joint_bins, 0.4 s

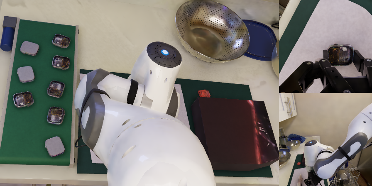R joints 51 13 13 -123 -5 137 41, 514 -240 41, 0 1 -100, 89 46 1, 46. Camera 145 -9 859, 49 -30 -82, -16 -96 25

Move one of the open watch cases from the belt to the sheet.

128 134 127 127 125 134 130 19
